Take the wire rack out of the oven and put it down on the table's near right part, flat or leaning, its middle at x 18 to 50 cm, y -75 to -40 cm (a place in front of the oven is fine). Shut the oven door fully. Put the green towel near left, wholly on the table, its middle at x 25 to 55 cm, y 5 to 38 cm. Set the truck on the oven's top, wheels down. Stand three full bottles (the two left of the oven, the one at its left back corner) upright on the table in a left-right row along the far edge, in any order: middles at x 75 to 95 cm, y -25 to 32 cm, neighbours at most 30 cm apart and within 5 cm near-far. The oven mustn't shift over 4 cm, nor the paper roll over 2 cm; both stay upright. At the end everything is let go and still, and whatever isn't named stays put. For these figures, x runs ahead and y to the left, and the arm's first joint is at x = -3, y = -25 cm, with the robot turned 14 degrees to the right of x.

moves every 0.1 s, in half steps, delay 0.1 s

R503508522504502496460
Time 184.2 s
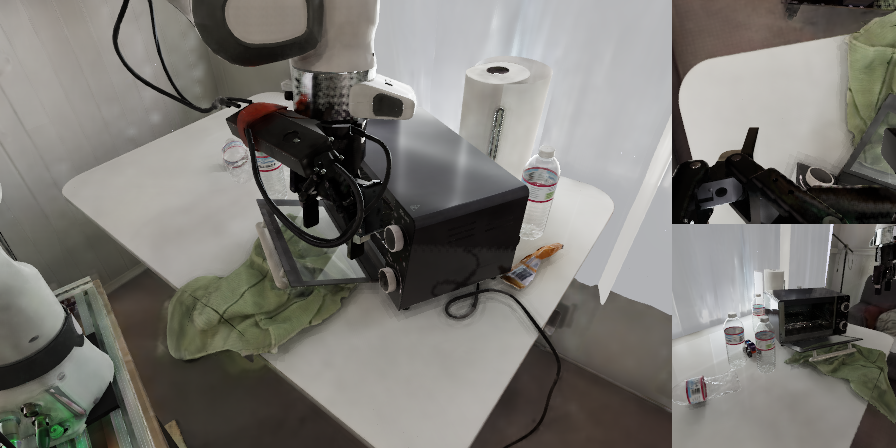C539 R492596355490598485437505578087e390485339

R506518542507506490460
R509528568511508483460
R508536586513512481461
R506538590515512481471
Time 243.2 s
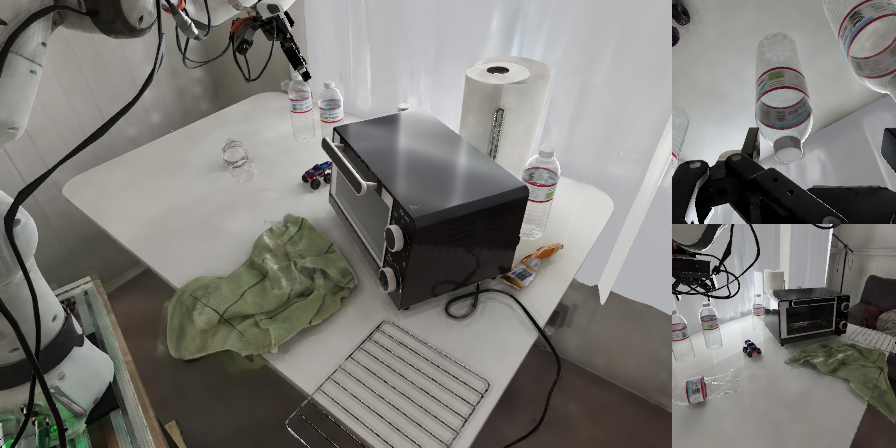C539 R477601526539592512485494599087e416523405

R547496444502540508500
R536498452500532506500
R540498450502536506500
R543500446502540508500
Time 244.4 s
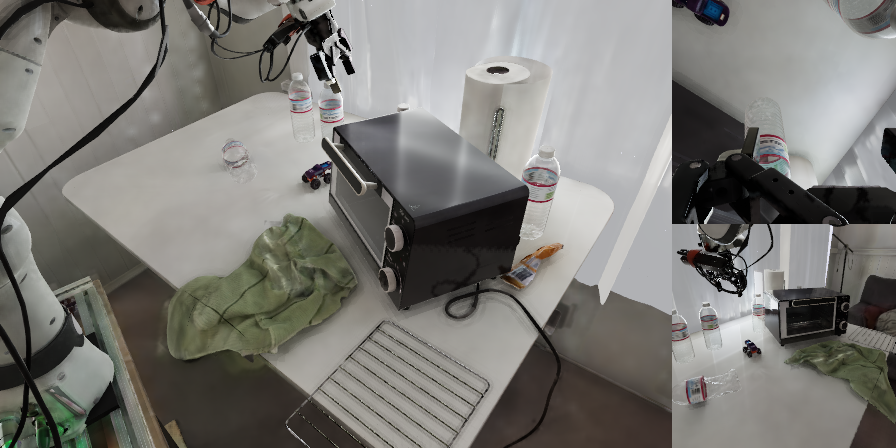C539 R502601502535594497541488591087e422521400

R546498460504540508500
R537496470502532508500
R544498468504534508500
R546502468504536508500
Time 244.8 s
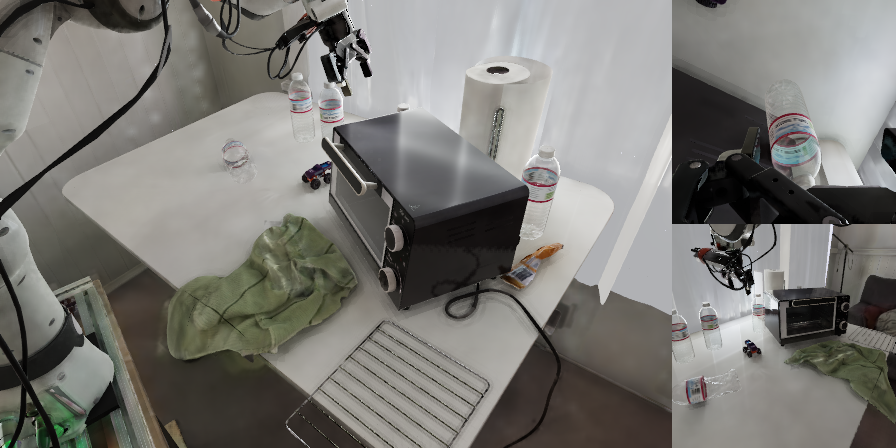C539 R510600494532594493557487581087e425521398

R541506476502532508500
R539508480502530508500
R535510488502526506500
R530512493502524506500
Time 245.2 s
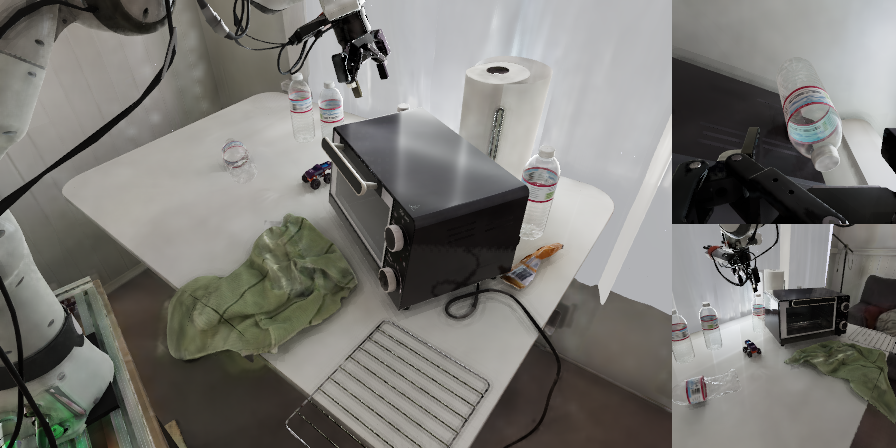C539 R516599487529595489570487570087e427521397

R526512497502520506500
R520512501502516506500
R512510507502512506500
R510510509500510506500
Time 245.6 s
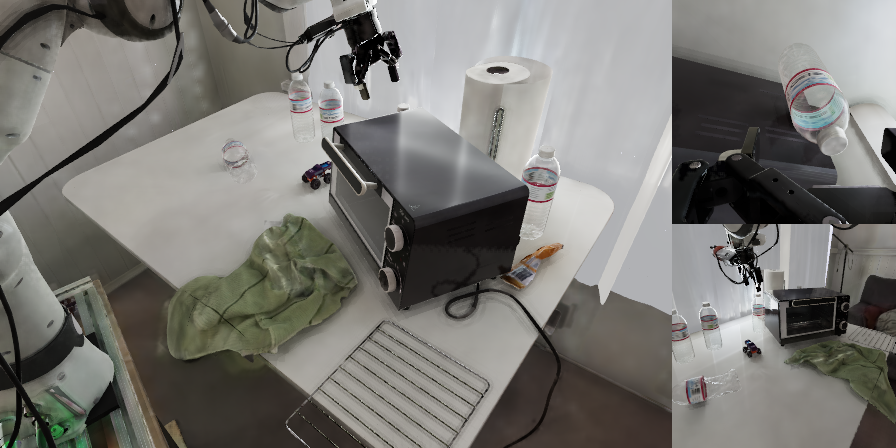C539 R521600483527596488577486562087e429523397

R510510509500508506500
R512510507500508504500
R514512505500510504500
R514512503500510506500
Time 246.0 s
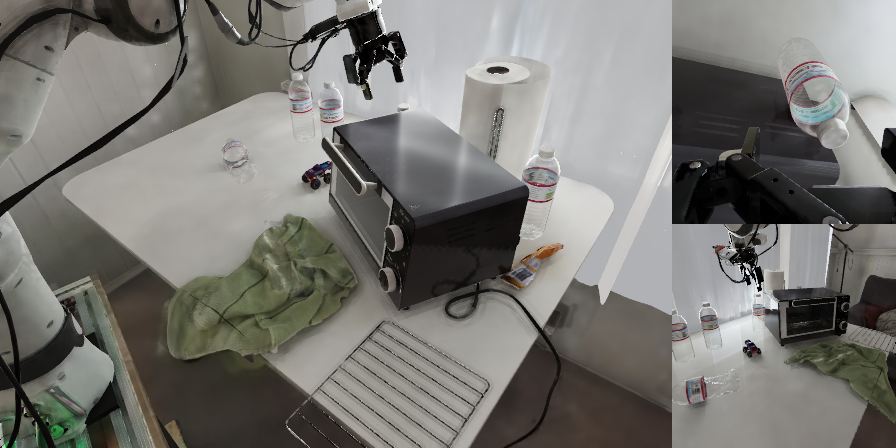C539 R523600482526596487580486558087e431525397

R508512508500508506500
R505510514502504506500
R501510516
R499510516
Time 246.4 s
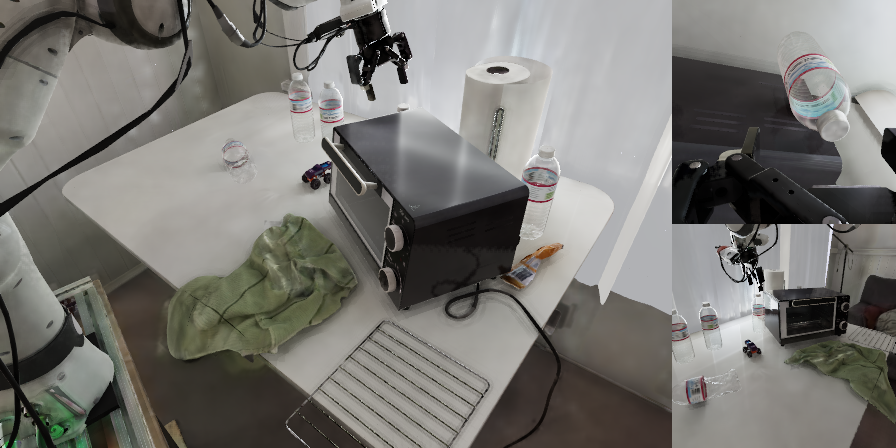C539 R524600481525596486582487556087e431526397

R499510516
R499510516
R501506518
R503496518
